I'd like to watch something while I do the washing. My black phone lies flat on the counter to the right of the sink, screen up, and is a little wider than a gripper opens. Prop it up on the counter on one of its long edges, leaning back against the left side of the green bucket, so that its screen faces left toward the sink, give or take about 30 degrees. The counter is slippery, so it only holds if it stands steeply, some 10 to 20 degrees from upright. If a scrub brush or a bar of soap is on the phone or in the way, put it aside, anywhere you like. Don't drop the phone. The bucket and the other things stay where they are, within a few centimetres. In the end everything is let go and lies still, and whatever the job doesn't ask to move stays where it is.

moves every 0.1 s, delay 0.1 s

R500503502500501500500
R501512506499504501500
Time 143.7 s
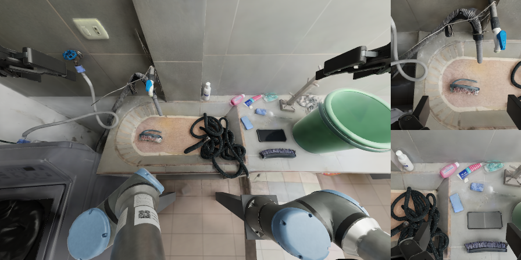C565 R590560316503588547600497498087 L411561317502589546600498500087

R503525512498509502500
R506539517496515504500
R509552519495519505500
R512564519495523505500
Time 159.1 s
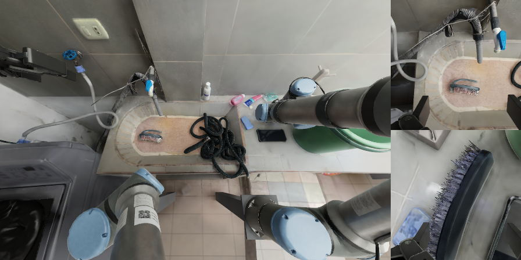C565 R629670350527595516542503409087 L411561317502589546600498500087

R493501489502479498500
R494501489502479498500
R494502489502480498500
R494501490502480498500
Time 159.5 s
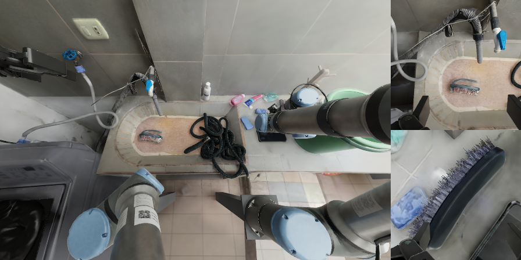C565 R627670346524594525565504424087 L411561317502589546600498500087

R496503490503480497500
R497504489502479498500
R498506489502479498500
R499506489501480498500
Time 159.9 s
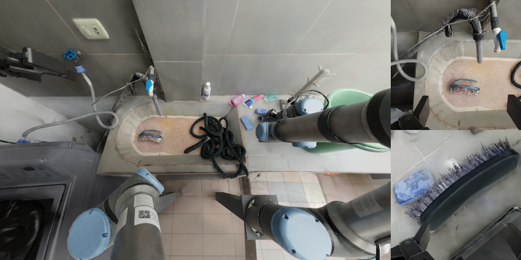C565 R625671343518592533582504443087 L411561317502589546600498500087

R500505493501487498500
R501505493501489499500
R501506493501488499500
R501506492501487499500
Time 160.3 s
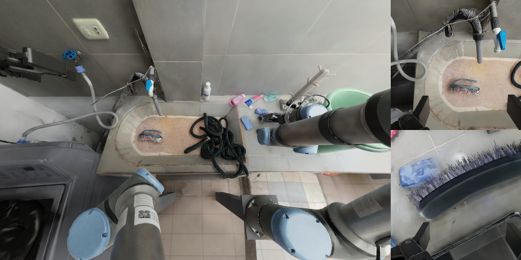C565 R625672340514591538591503458087 L411561317502589546600498500087

R501506493501488499500
R502506494501490499500
R502506494501490499500
R502505495500491499500
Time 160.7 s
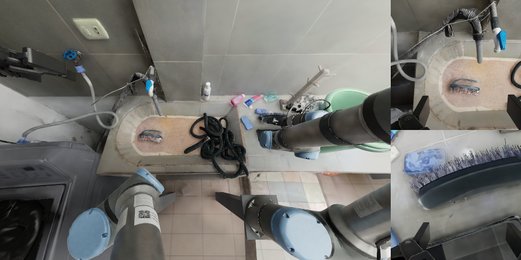C565 R626674339510590541596503472087 L411561317502589546600498500087

R501504495500494499500
R501504496500494499500
R501504496501494499500
R501505496500493500500
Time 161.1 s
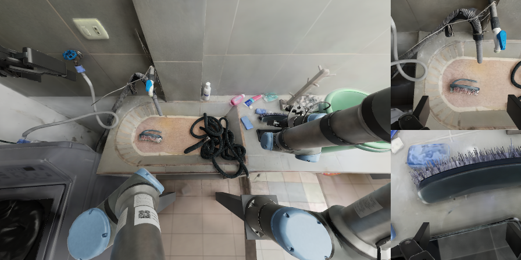C565 R626675338507590543598502480087 L411561317502589546600498500087

R501504496500494500500
R501504496500495500500
R501504497500495499500
R501504496500496499500
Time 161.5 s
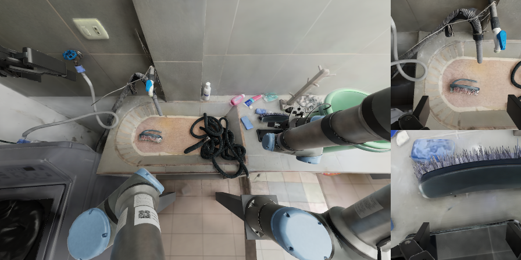C565 R626676337505590544599501487087 L411561317502589546600498500087

R501503497500497500500
R501503497500497500500
R501503497500496500500
R501503498501495499500
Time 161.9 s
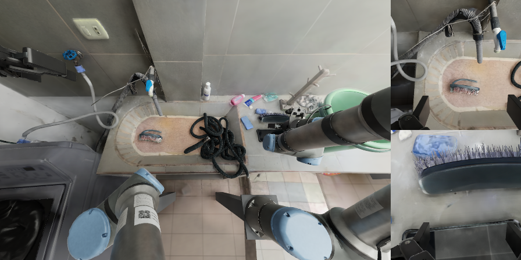C565 R627676336503590544600501492087 L411561317502589546600498500087

R501503498501496500500
R500503497500496500500
R500503496500496500500
R501503497500495499500
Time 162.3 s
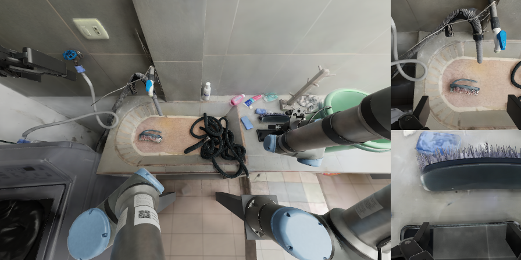C565 R627677335501589545600500497087 L411561317502589546600498500087

R501503498500496499500
R501503498
R500502498
R500502499
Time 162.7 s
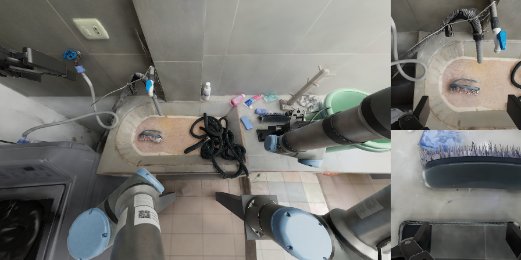C565 R627677335500589545600500501087 L411561317502589546600498500087

hold
hold
hold
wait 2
R501503503500500500488
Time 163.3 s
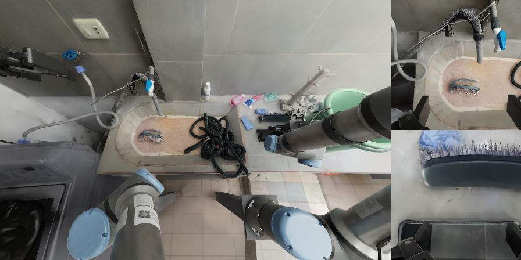C565 R627678335500589545600500501087 L411561317502589546600498500087

R503505507500500500488
R504507511500500500474
R505507512500500500486
R504509511500500500477
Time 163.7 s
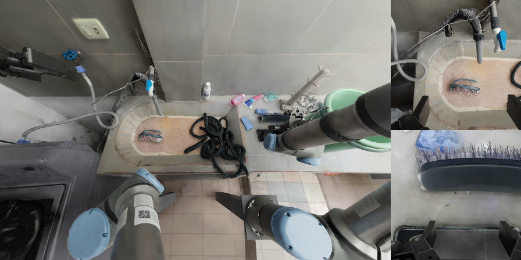C565 R628680338500589545600500501061 L411561317502589546600498500087

R504510510500500500490
R502511508500500500489
R501512508
R502509500500502500500
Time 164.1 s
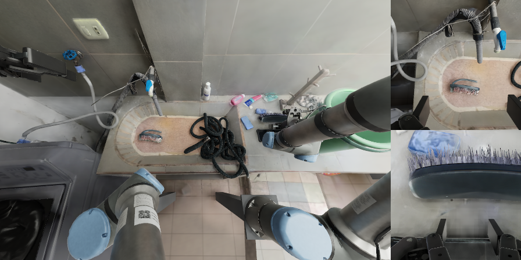C565 R629684341500589545600500501049 L411561317502589546600498500087

R504506494500504500500
R505502487500505500500
R506501486500506500500
R506500485500506500500
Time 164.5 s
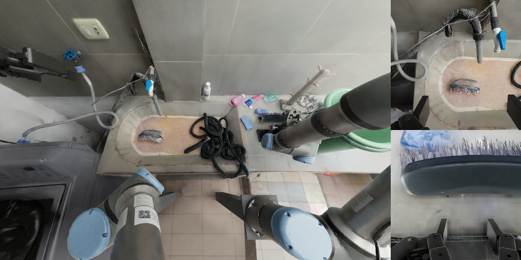C565 R630685339502589545600500496049 L411561317502589546600498500087

R506500485499507500500
R506500486499507500500
R506499486500508500500
R506499487500508500500
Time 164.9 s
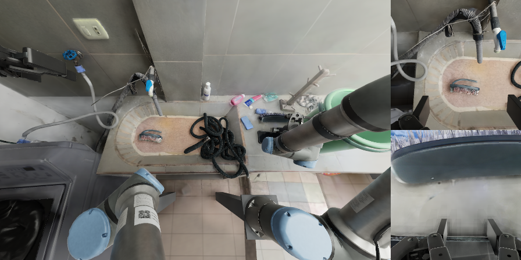C565 R632685333506590544599500487049 L411561317502589546600498500087

R507499486500508500500
R506500486499508500500
R506499485500508500500
R505499486500508500500
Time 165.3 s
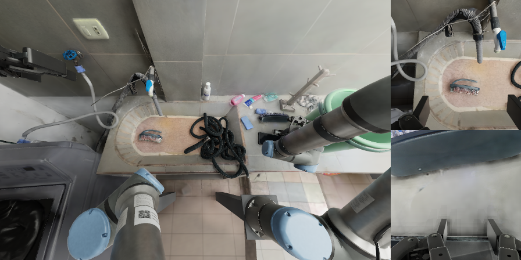C565 R634686328510590543597500477049 L411561317502589546600498500087

R504499486500508500500
R504499485499508500500
R503499485499508500500
R504498486500507500500
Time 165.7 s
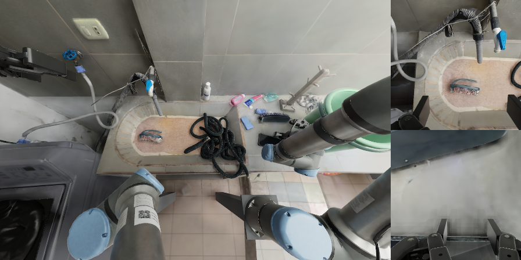C565 R635686322514590541594500467049 L411561317502589546600498500087

R503499486500508500500
R503499485500508500500
R502500485499508500500
R502499485500507500500
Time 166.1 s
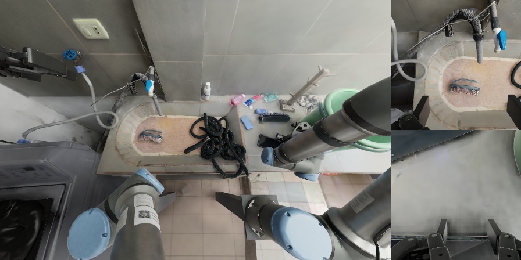C565 R636685317518590539591500458049 L411561317502589546600498500087

R501499486500508500500
R501499485500508500500
R500500485499508500500
R500500484499508500500
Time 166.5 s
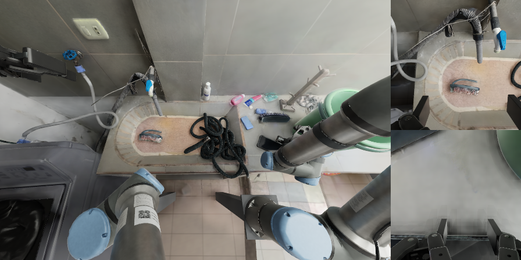C565 R637685312521591537586500449049 L411561317502589546600498500087

R500500485499508500500
R499500485498508501500
R499500485497508503500
R498499485496508504500
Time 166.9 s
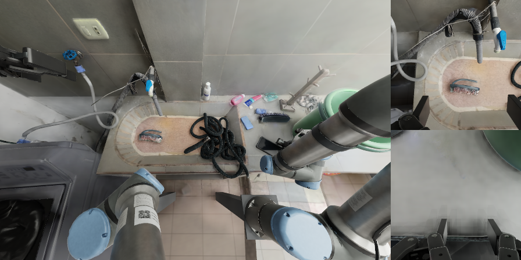C565 R636686306524592532581500441049 L411561317502589546600498500087

R499499485495508504500
R498500485495508503500
R498500485496508503500
R497500485496508503500
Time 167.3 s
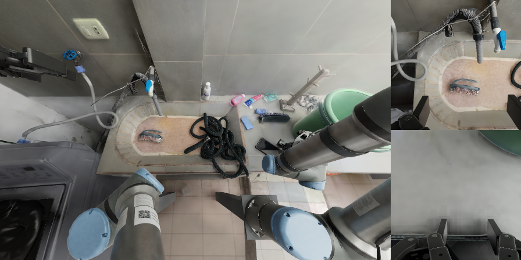C565 R635686301522594524574500433049 L411561317502589546600498500087

R496499485496508504500
R496500485496508504500
R496500485496508505500
R496500485496508505500
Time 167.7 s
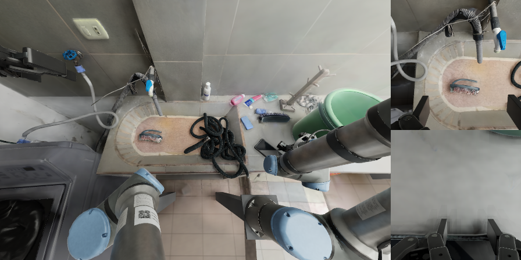C565 R634686296519597517567500426049 L411561317502589546600498500087

R495499486496508505500
R495500487497508504500
R494500486497508504500
R494500485497508504500
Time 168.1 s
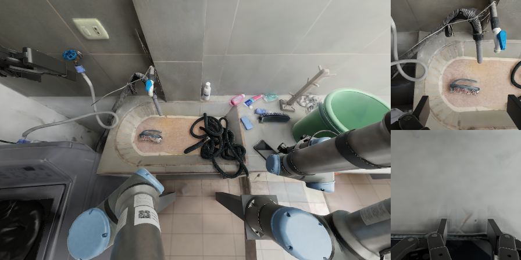C565 R632686291515598511559500420049 L411561317502589546600498500087

R493500486497508505500
R493500486497508505500
R493500487497508505500
R493500487497508505500
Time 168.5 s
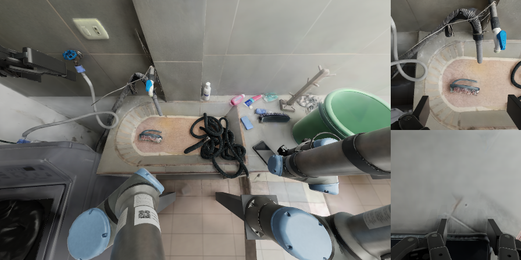C565 R629686286510599506551500414049 L411561317502589546600498500087

R493500488497508505500
R495500492498505503500
R495499493499504503500
R495500492499504503500
